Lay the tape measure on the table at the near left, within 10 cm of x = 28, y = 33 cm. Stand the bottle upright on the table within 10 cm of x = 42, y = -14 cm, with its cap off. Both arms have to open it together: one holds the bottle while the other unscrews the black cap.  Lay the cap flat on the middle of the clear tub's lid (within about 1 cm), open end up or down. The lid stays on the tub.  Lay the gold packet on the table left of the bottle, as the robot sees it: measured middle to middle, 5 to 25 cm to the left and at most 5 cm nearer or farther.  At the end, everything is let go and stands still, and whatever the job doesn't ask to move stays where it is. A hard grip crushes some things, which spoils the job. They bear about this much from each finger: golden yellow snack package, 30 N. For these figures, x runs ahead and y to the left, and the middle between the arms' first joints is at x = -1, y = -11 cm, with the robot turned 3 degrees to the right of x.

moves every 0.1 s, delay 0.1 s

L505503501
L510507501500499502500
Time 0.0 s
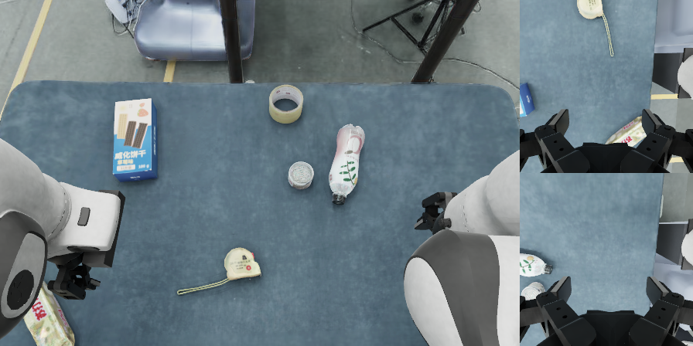C566 R564646281499600498498498400085e561560164 L436647282499600497498497400085e437560166

L524516503500497504500
L537526505500495506500
L553540507500494508500
L565551508499493509500
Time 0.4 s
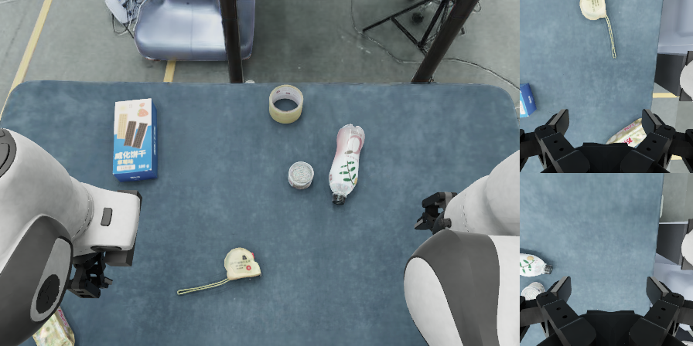C566 R564646281499600498498498400085e561560164 L442649283494600498500498400085e438559167

L572558509498492509500
L575561510498491510500
L575562511497490509500
L574560513497490509500
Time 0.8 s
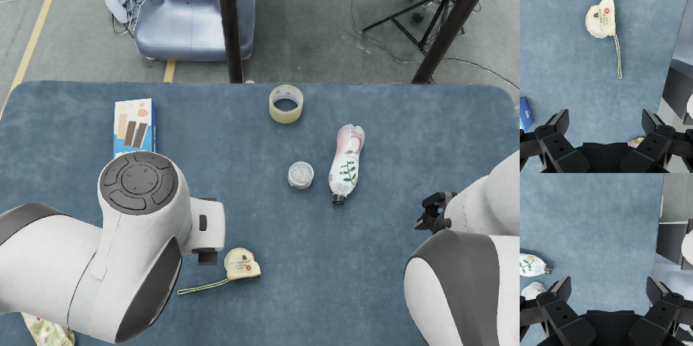C566 R564646281499600498498498400085e561560164 L462664285483598499508500400085e442555180

L571560516497491510500
L569562518497491510500
L560561517497492508500
L551560516497493506500
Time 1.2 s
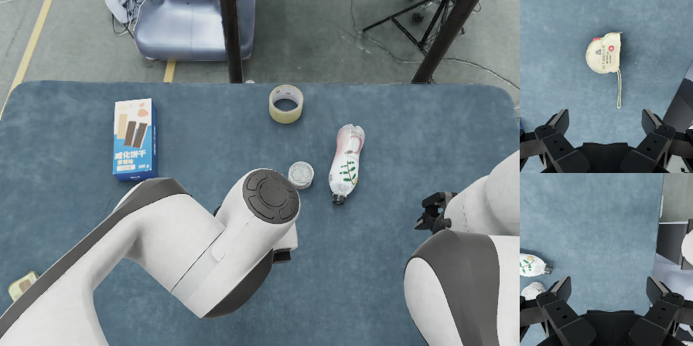C566 R564646281499600498498498400085e561560164 L482679287471596497516502401085e447553203

L535552513497494504500
L522544510497495502500
L512531506498497501500
L505521505
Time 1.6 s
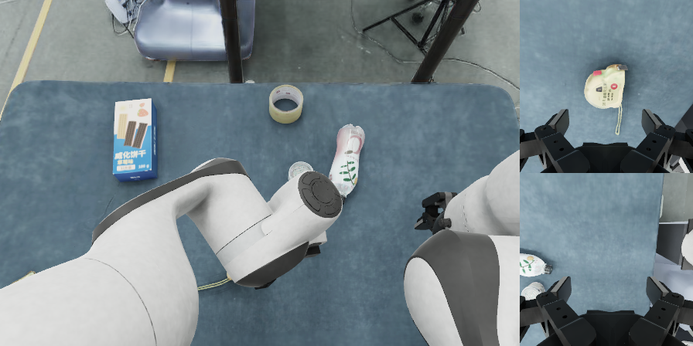C566 R564646281499600498498498400085e561560164 L492693289467594493521500402085e450557226

L502512504
L500508504
L501506504
L501506503
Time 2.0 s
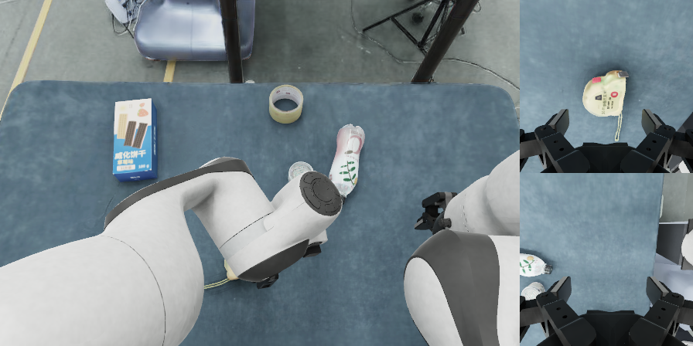C566 R564646281499600498498498400085e561560164 L492696290467594491522499402085e450559231

L501506503
L501506503
L501506503
L501506502
L501505501
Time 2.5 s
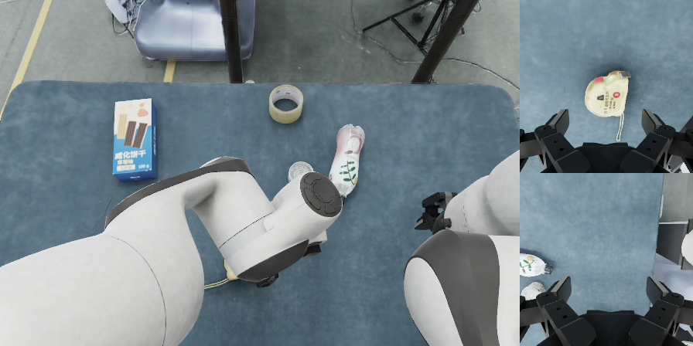C566 R564646281499600498498498400085e561560164 L492697290467594493522500402085e450559231

L501503501
L501501501
hold
hold
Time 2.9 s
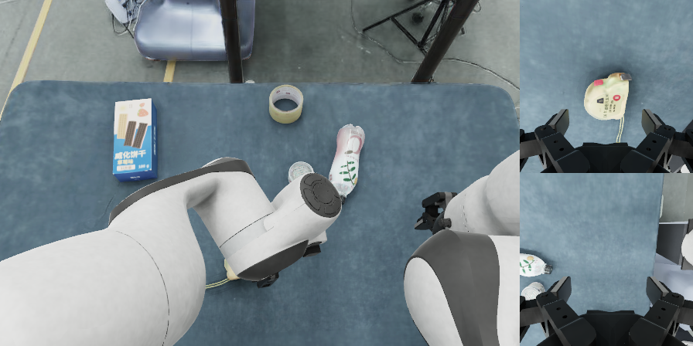C566 R564646281499600498498498400085e561560164 L493698291467594492522500402085e450559233

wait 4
L498503499
L496507499
L491519498500501500500
L487530496
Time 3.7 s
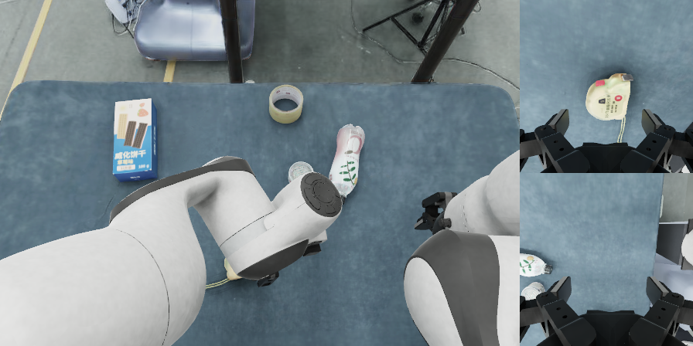C566 R564646281499600498498498400085e561560164 L492698291466594493522500402085e450560234

L485538494499502500500
L484541492
L487535492
L491527493
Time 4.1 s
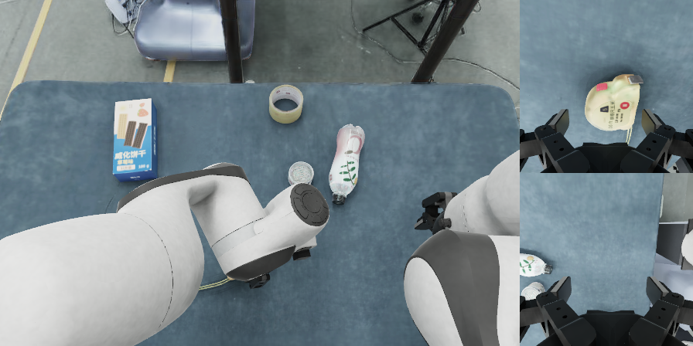C566 R564646281499600498498498400085e561560164 L488708291465594493520500402085e450563239

L494517495500501499500
L496510496
L497505496
L497502496
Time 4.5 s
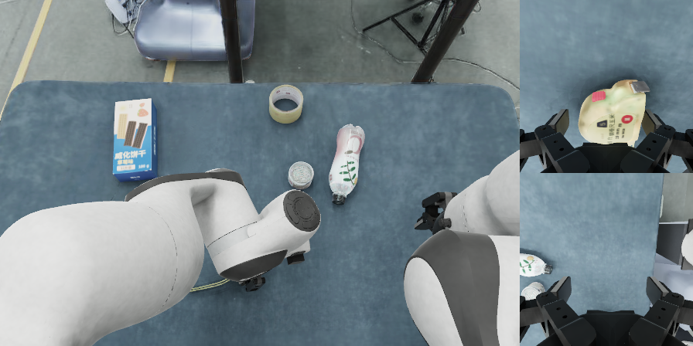C566 R564646281499600498498498400085e561560164 L487714290466594493519499402085e450565244

L497501496
L497501496
L497501496
L497500496
